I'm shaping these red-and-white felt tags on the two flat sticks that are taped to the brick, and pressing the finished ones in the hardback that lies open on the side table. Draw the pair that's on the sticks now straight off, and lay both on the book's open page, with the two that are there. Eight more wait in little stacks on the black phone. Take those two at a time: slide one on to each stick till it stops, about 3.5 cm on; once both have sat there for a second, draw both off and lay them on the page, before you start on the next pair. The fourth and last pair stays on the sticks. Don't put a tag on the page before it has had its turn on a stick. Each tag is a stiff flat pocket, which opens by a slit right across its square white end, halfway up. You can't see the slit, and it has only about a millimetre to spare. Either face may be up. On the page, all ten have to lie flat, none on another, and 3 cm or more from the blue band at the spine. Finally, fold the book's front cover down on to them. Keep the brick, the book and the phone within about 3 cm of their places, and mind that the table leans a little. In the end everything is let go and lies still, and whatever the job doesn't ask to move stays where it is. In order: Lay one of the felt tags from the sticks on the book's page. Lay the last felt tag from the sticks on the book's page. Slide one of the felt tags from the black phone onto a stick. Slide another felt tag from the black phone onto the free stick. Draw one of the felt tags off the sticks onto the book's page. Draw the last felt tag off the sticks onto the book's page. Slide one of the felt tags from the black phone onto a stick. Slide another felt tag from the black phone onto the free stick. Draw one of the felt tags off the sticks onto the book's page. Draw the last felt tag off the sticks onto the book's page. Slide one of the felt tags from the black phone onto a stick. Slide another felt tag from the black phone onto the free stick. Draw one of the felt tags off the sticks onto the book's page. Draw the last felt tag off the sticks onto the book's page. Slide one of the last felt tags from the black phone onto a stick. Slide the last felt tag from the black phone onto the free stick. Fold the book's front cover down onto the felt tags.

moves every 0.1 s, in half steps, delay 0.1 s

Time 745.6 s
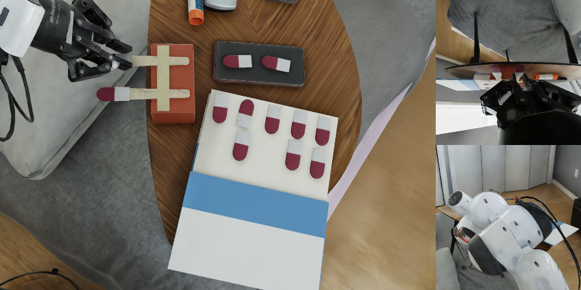C574 R470648326563577503496499600024e368560229

R499502497499500502476
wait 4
R488502500
R477500499
R467500500
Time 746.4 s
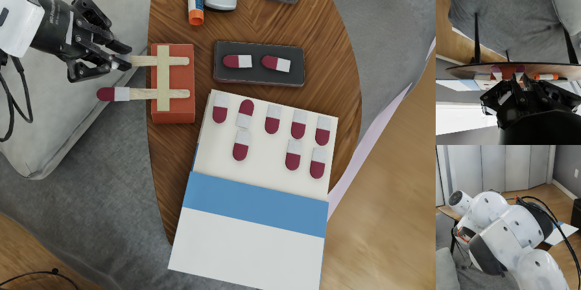C574 R470648325563578503496499600024e368560228

R461498498
R457498496
R458498494
R458496494
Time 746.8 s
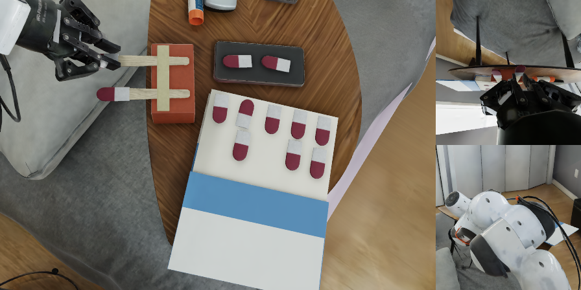C574 R465648326562578503495500600024e367559226

R458496494
R466482494
R474468495
R510450485504496498490
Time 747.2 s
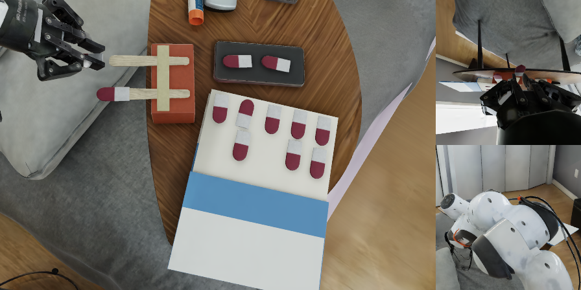C574 R459647325562578503495501600024e367557223

R541440474504488498490
R568454461506478499490
R579476456505470503490
R572498459506466506490
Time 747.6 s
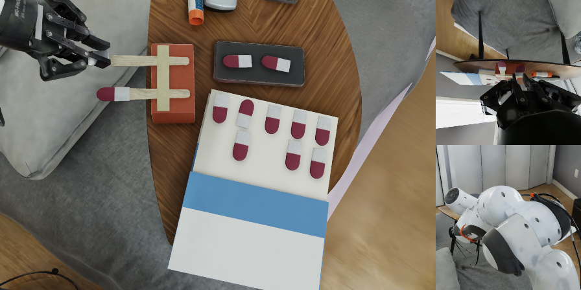C574 R465639322565576505490502599024e371554217

R569508464507458507490
R569510468508450505490
R547506483508460503490
R544504484508458503490
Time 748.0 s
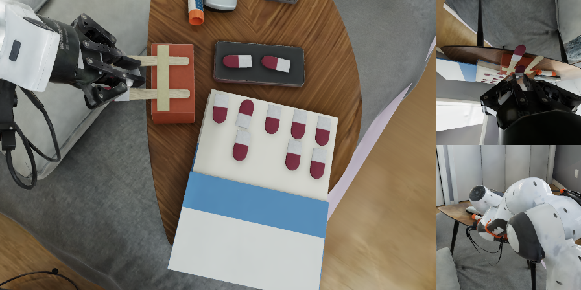C574 R478640314561577517472501596024e382551207

R545498486508456503490
R551496488507450500490
R543494490506462499490e499500504
R535494494507466500490e485502519
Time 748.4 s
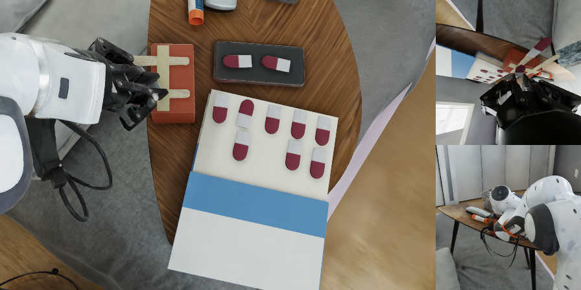C574 R485641310555578531452499588024e390551201

R522490503507472500490e471500529
R526474508508470495490e461500537
R536460504510470492490e455498535
R549446498512470489490e454498534
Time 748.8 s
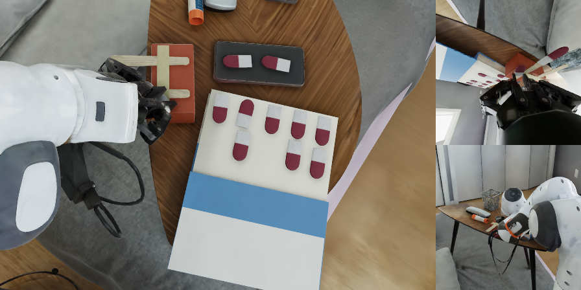C574 R487647308546581537441497581024e394551201

R552442493513470487490e454498534
R558444485512468489490e455498533
R554444483513470487490e457498529
R563444477513464487490e463500531
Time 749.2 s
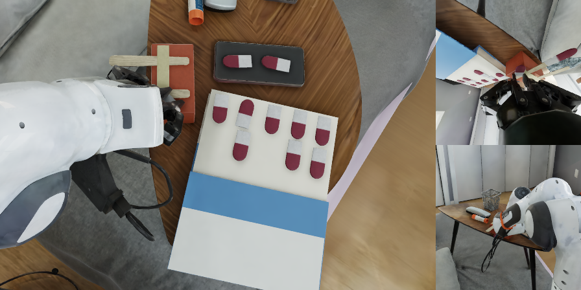C574 R489648308539581544430495571025e394552203

R574444472513458487490e471502534
R581444472512452489490e479506539
R584444478514448490490e487508546
R590444480515446491490e495514559
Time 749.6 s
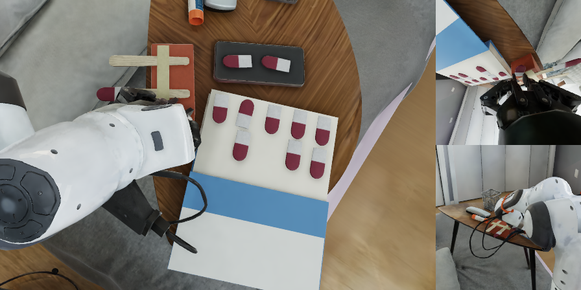C574 R493649304526580554414493551025e395552203

R593452482515452491490e497520574
R590458487515460488490e495524588
R582456496515470488490e487524597
R568450509515480488490e470520600
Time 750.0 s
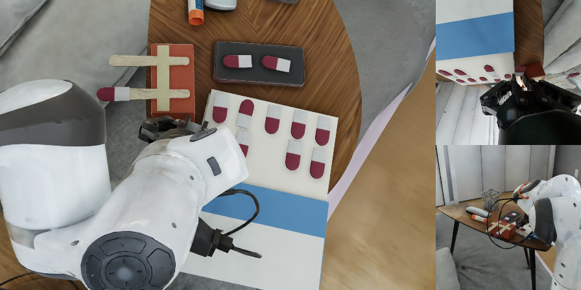C574 R499652299511579560405491529024e401554203

R559440515513490487490e454516604
R551436517513496487490e441512605
R548434515513500487490e434510608
R547440512512502489490e432510608
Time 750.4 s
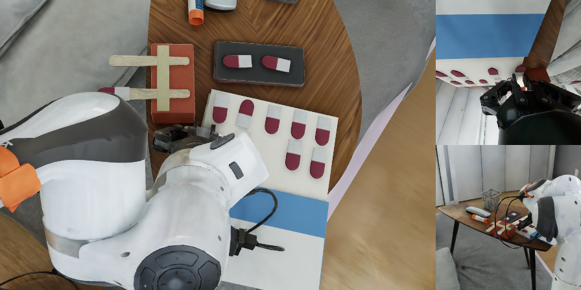C574 R501656299505578562402491520024e406556204

R548444507512502489490e432512611
R548444507512504489490e431510610
R548444507511506490490e431510610
R548444507511506490490e428510610
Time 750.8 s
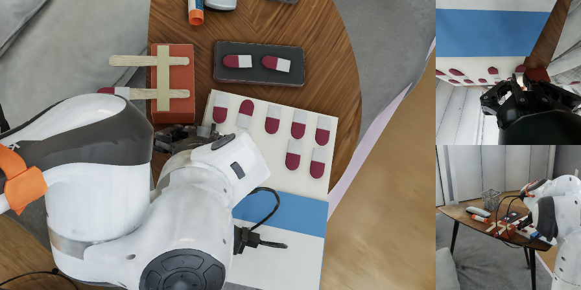C574 R501656299504578563402491518024e407556204

R546444506509506489490e428510610
R546444506509506489490e428510610
R546444506509508489490e428510610
R544444505508508491490e426508609
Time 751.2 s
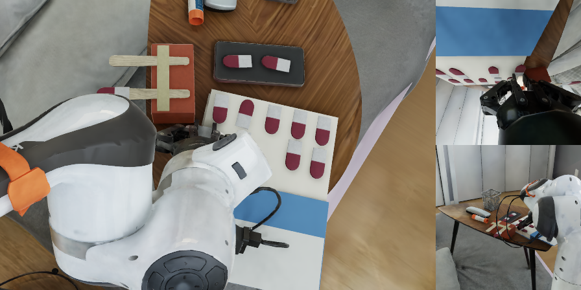C574 R502655300505577564402491518024e407556204

R534452503505506492490e423508610
R519466503504504493490e423508610
R504482501e422508612
R496494499e422508612
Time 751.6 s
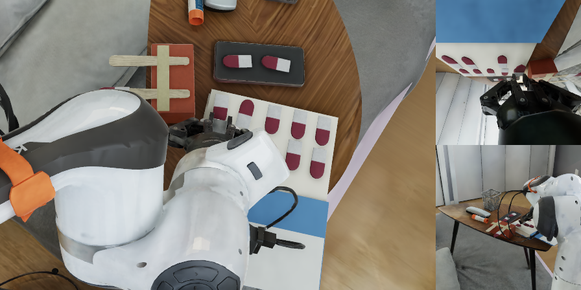C574 R508649301509574566402494520024e407557204

R492500497e422508612
R491500496e422508612
R491500496e422508612
R492502495e423508610
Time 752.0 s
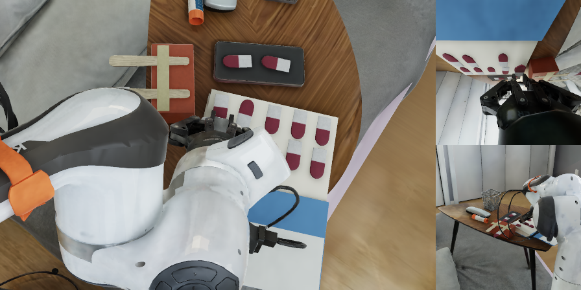C574 R508648301509574567402494520024e407556204

R492502495e423508610
R494504494e425508611
R496502495e427510612
Re429510612
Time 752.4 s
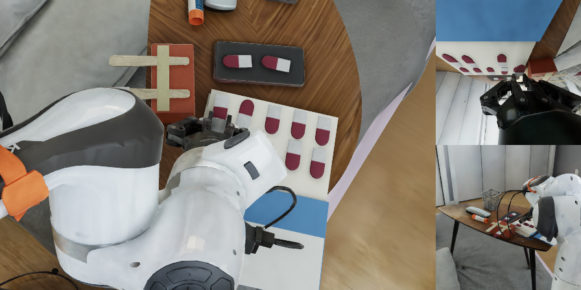C574 R507649301510574566402495520024e407556203

Re431512613
Re431512613
Re433512614
Re433512614
R502512501
R502522501
R502526501497502501490
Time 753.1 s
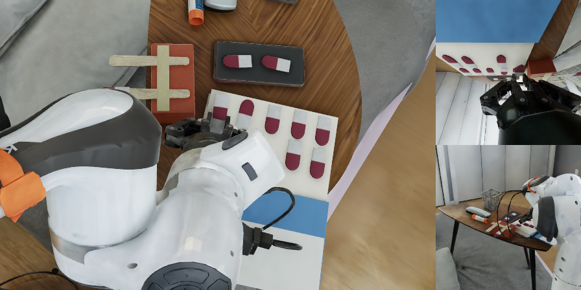C574 R506649300510574566402495520024e406556203

R502528504
R503528507e526510493
R506530506e531510489
R507528504
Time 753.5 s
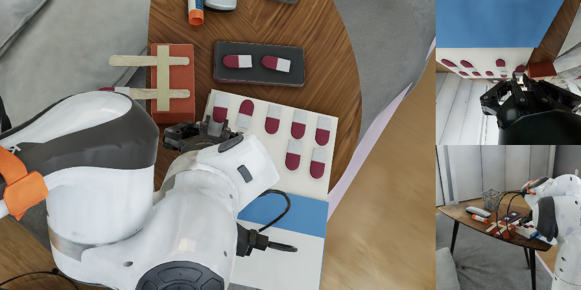C574 R506651300511575566402495522024e407556203

R509526501
R508524503
R507520504
R506516506e524510489
